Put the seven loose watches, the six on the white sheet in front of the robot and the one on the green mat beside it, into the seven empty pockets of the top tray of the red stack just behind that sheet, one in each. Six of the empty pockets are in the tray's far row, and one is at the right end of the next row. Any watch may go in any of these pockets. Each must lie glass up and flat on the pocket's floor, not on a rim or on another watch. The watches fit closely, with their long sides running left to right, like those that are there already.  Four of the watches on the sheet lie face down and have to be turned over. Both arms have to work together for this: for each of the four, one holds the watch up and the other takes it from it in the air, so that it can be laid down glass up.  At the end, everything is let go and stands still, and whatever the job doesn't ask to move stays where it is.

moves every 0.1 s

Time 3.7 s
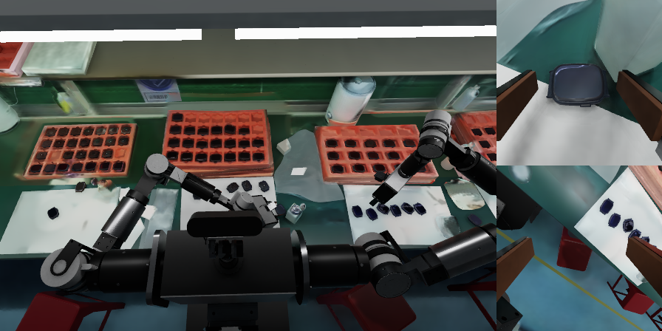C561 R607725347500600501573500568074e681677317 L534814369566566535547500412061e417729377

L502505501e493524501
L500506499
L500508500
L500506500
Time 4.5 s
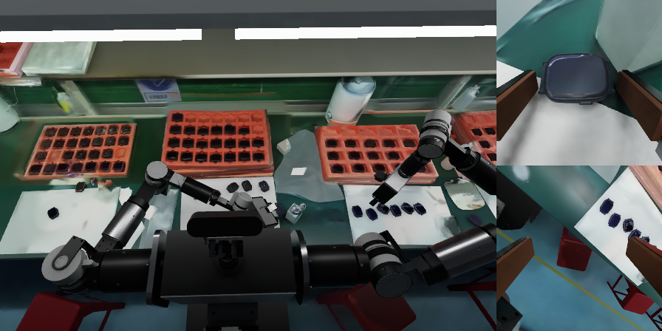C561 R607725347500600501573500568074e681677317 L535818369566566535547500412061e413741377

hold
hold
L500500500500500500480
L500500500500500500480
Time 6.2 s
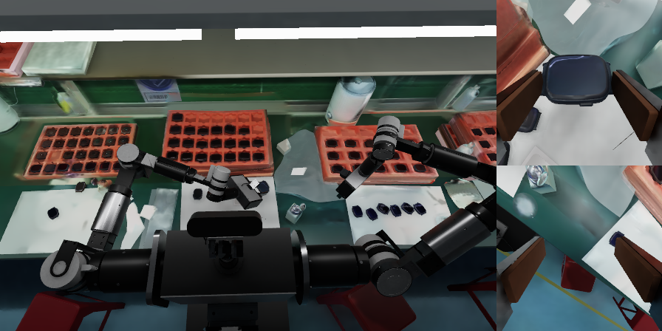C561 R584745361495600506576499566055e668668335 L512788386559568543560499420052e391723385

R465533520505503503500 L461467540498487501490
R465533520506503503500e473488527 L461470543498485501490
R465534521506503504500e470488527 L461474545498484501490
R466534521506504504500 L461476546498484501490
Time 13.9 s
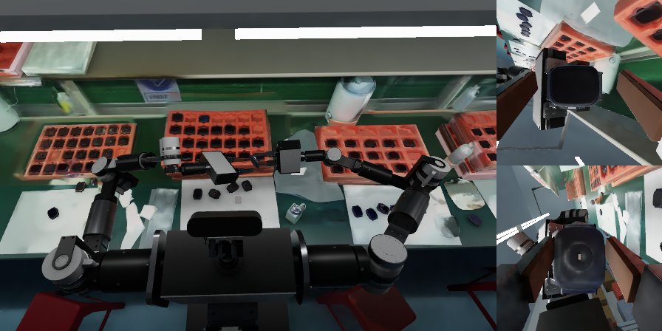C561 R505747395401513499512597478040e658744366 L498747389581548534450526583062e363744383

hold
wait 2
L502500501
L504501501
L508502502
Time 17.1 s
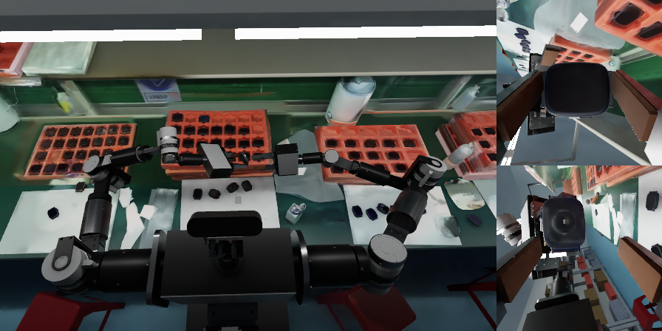C561 R502752393401515497516598486062e655746368 L492751398579555529459511591052e355740382

R471521487515492495500 L462512539513516518490
R467524487518491493500 L462512541515519520490
R465524488521490492500 L465511540516520521490
R467523491522489492500 L469511537516520521490
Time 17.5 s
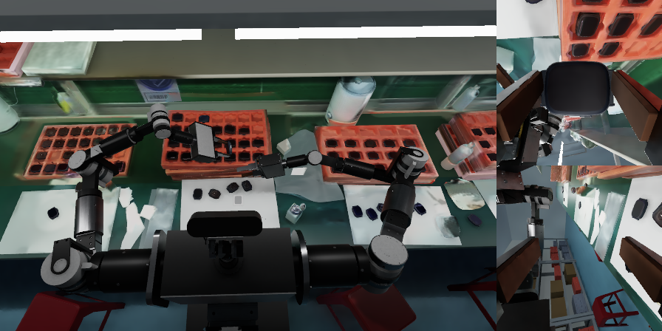C561 R488763387404527490525595517064e642744377 L475757414566572521489481598052e349730382

R468524493522489491500 L471510536516520521490
R469523494523489491500 L473510536516520521490
R471522496523489492500 L474510535516520522490
R472523497522489492500 L475510534516521522490
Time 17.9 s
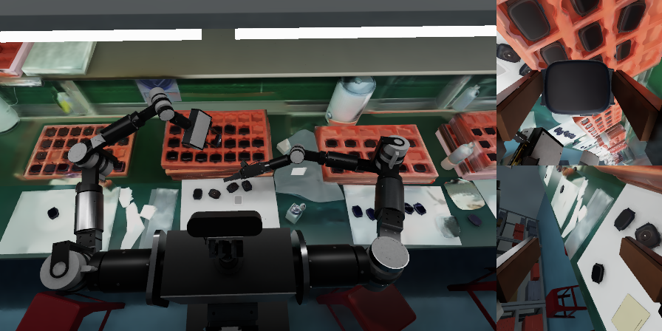C561 R477772385410541487530582549064e628739385 L464761428548585522525463589052e353722384

R472524498522489491500 L475510534516521522490
R472523500522489491500 L475510534516520521490
R472524501523489492500 L475510535517520521490
R472525501523489492500 L474511536517521522490
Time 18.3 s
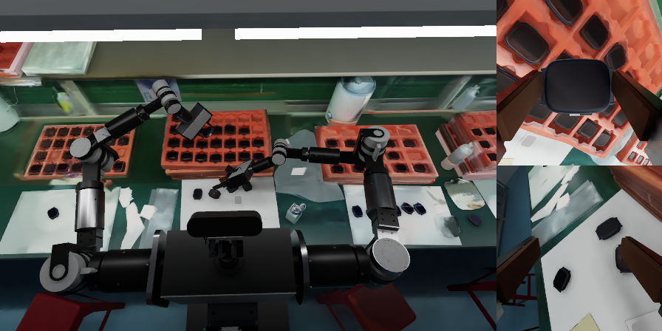C561 R464784385419558491528552581064e608730391 L451766444524591534569460560052e358714385

R472527502522489491500e452478508 L474512537516521522490
R471528504522489491500e450480505 L474512538516521522490
R471530505522489491500 L472514541516520522490
R471531506521489492500 L470515543516520521490
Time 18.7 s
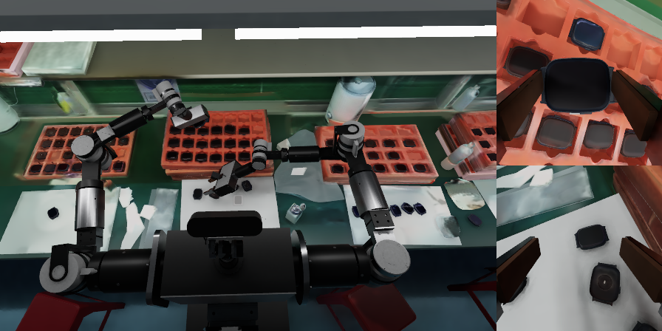C561 R453795387427568498519523595064e590723392 L441771459508587549592475530052e360712385

R475528506516492494500 L472517541514518519490
R478527505512494495500 L472519541513516517490
R484522504508496497500 L478517533509511512490
R489518503505497498500 L484516525505507508490
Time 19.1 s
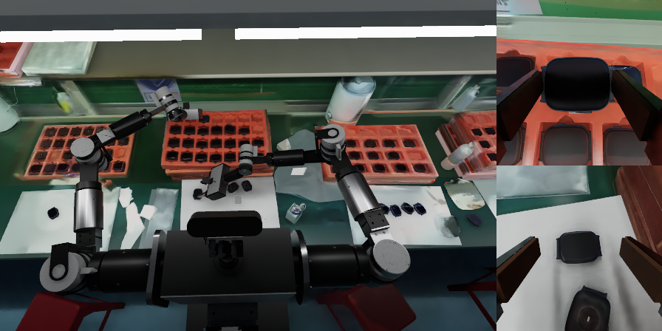C561 R443807390432573506510501599064e575725390 L429779477500577564600498502052e358715385

R494512501502498499500 L492512515502503504490
R497507499e499514499 L496508507
R499503500e501510499 L499504503
hold
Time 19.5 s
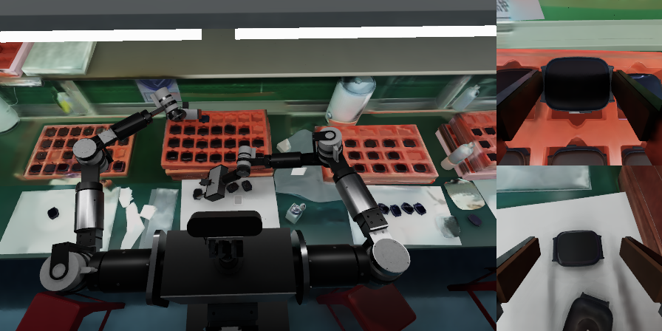C561 R442810390432573506509500600064e573729389 L427782480499576564600500501052e358717385

hold
hold
R498504500 L499501499
R496507500501498500500 L499502498
R496509499 L500503498
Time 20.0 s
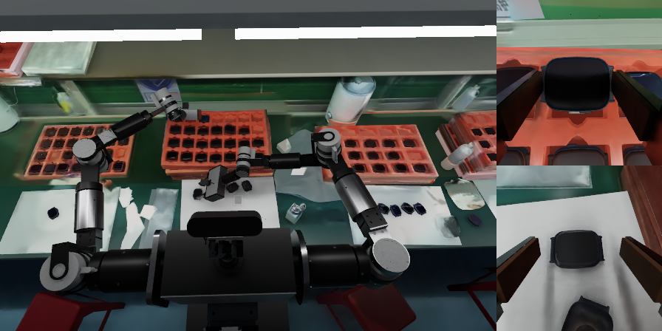C561 R441812390432573505507500600064e573731389 L427782480499577564600500501052e358717385

R496509499500498500500 L500503498
R497509499e500519497 L499503498
R498506499499499500500e501517498 L499502498
R499506499 L500503499
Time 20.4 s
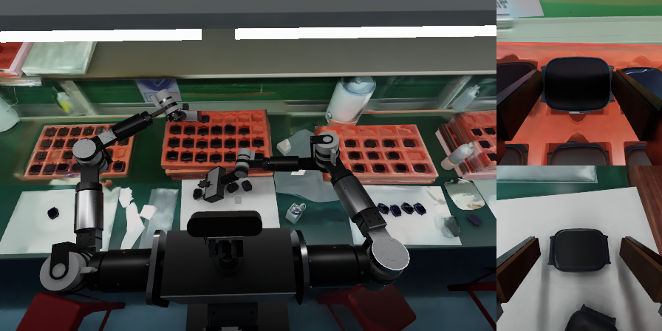C561 R440815390432573503505500600064e572737388 L427783479499577564600500501052e358717385

R499508500 L500504500
R500506500 L500502500
R500504500 L500501500
R500504500 L500502500
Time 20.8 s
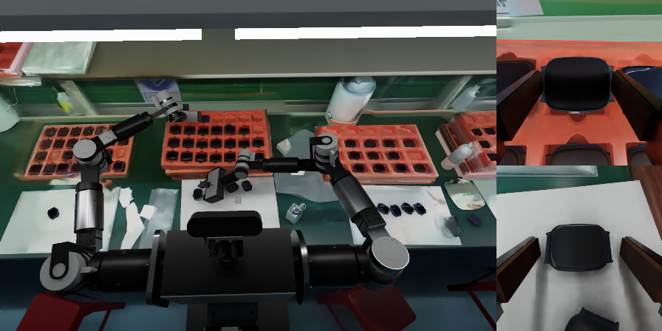C561 R440817390432573503505500600064e572739388 L427784479499577564600500501052e358718385

R500503500e501509499
Re501507499
hold
hold
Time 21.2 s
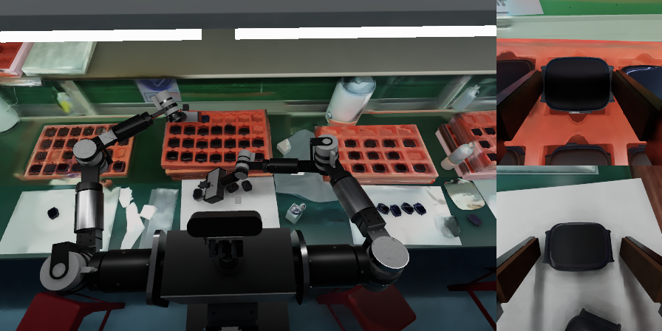C561 R440818390432573503505500600064e572741388 L427785479499577564600500501052e358718385

hold
R500500500500499500477 L500500499500500500514
R500500500500499500477 L500500499500500500510
R500500500500500500490
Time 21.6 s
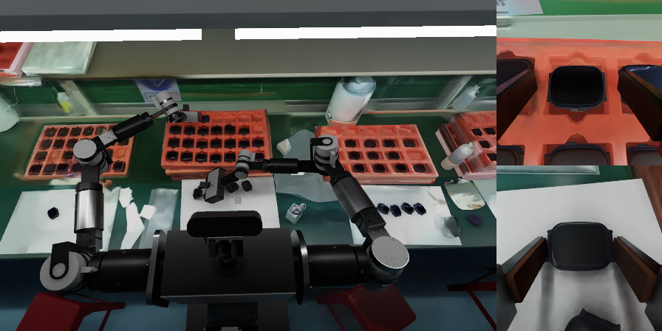C561 R440818390432573503504500600052e573741388 L427785479500577564600500501062e358718385

R500500500500500500491
R500500500500500500491
hold
hold
R500497500 L500497499
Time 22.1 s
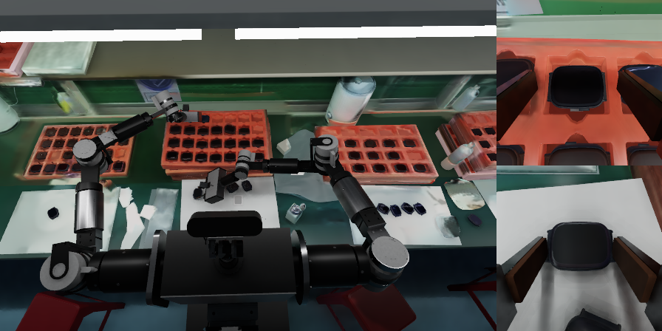C561 R440818390432573503504500600052e573740388 L427785479499577564600500501062e358718385

R500494500 L500495499
R502483499500502500490 L501489491
R505474499500504500490 L503485483
R512463499500508499490 L505483471500502500500
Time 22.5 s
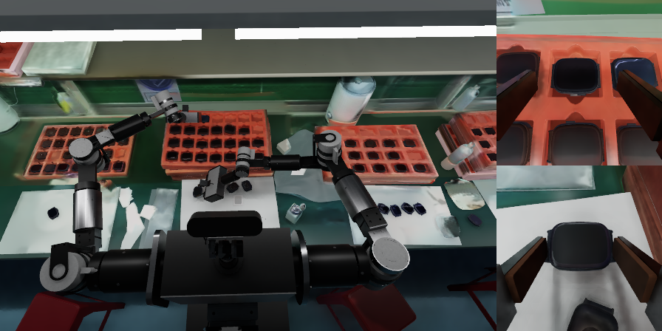C561 R442809389432573506510501600052e574732389 L428780473500577564600500501062e355715384

R518455499499511498490 L507483461499504500500
R527451503499514498490e519455504 L508484453499504500500
R534449507499518499490e523456502 L509487448499505500500
R538453515499521499490 L510491446498506501500
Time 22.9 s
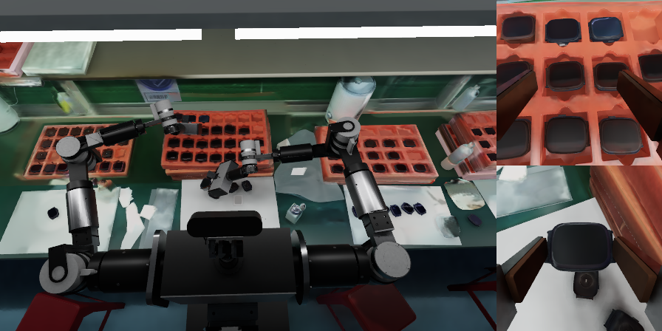C561 R455789391438576520534503594052e582712391 L432774452504578562600500494062e349709382

R541457521499522498490 L511493445498506501500
R543464527498523498490 L513496444498506500500
R544469533498524498490 L513500444498507500500
R544477538498525497490 L514504444497507501500
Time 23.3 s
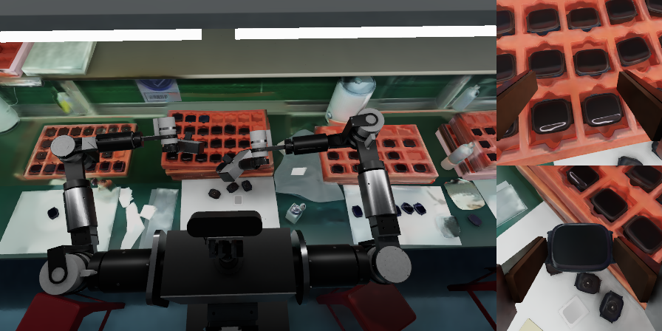C561 R473775404452579538566504575052e590697389 L438774428509580559599501485062e348706381

R543482542498526498490 L514507445497507501500
R540488546498526498490 L516512446498507500500
R538493548498524498490 L516516448498507500500
R537498550497524498490 L518523449497507501500
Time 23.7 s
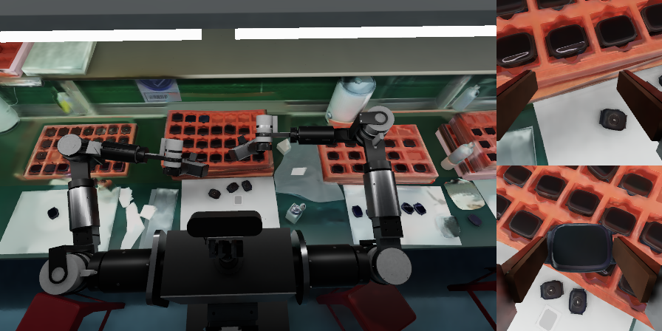C561 R491771425472582550589503545052e593692388 L445780405514583555597500475062e354708383

R535502551497524498490 L519529453497506501500
R531506551498521498490 L518536460498506500500
R530510552498520498490 L518542465498506500500
R526514548498517498490 L516543476498505501500e524536504
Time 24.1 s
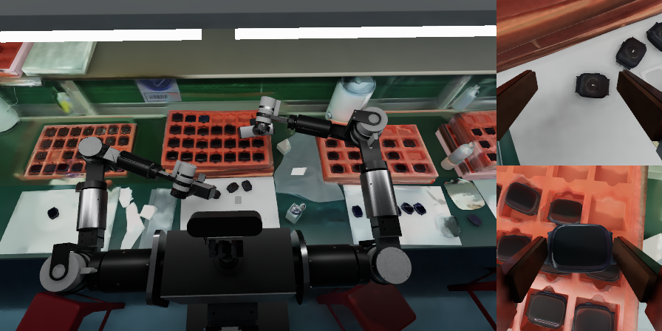C561 R503773445490584553599501517052e591694388 L452793390518584551595500468062e364715385

R521516544499513499490 L515543485499504501500e519538502
R515516534499509499490 L511536492
R510515525499506499490 L507528498499501500500
R505511514500503500490 L504518501
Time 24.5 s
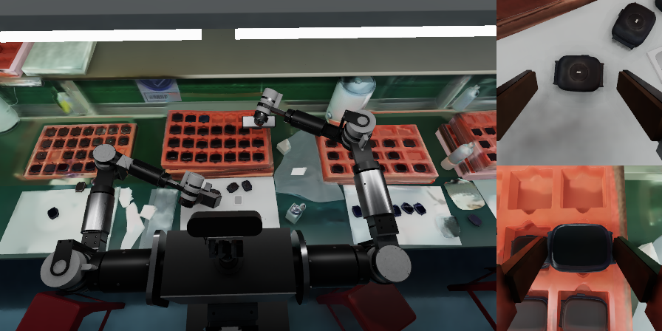C561 R509780461499585552600500502052e586701390 L457809387519585549593500464062e370727386

R502507506 L501510501
R501503503 L500504501
hold
hold
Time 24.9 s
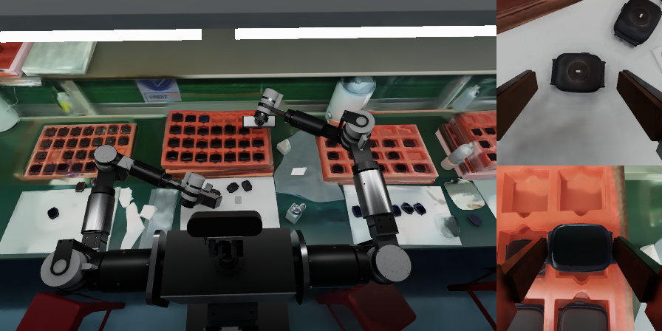C561 R510781463499585553600500501052e586702390 L457811387519585549593500464062e370729386

hold
R500502500 L501503502500502500500
R500503500 L502506504500503500500
L501504503
R500502500 L501505503500501501500
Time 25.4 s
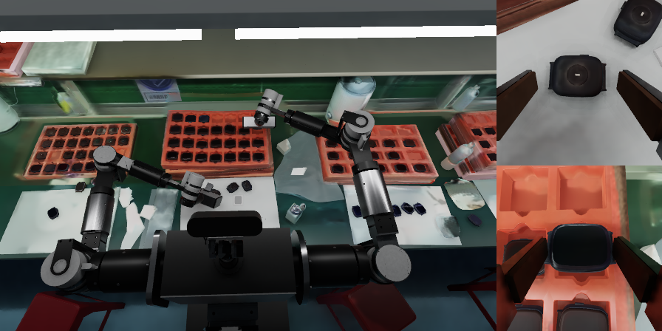C561 R510782463499585553600500501052e586702390 L458813388520585549592500462062e369730386

R501503501 L501507503500502501500
R501504501500499500490 L501508503500503500500e494510499
R501502500 L501505503e494510499
R501502500 L500506501
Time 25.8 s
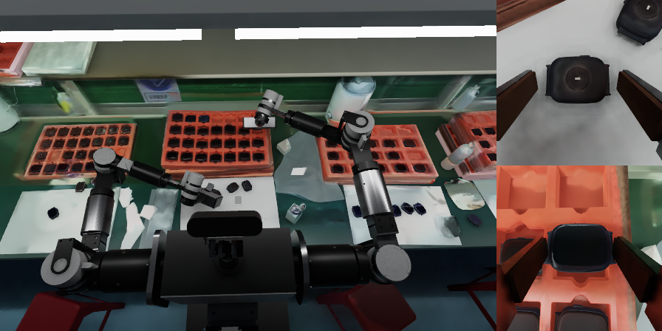C561 R510783463499585553600500502052e587703390 L458816390521585548591500459062e368732385

R500503500 L500508500
R500502500 L500506500
R500502500 L500504500
R500503500 L500504500
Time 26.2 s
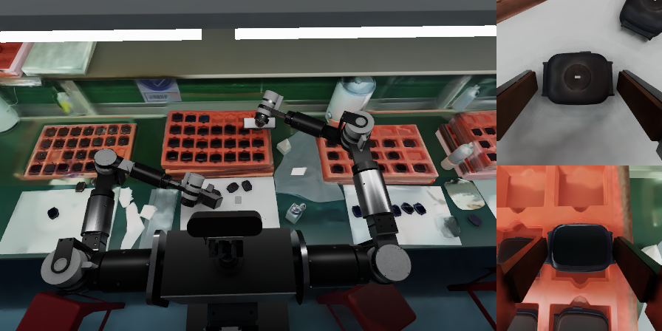C561 R510784463499585553600500502052e587704390 L458818390521585548591500459062e368734385

R500504500 L500502500
R500504500 Le498507499
R500504500 Le497508499
R500503500
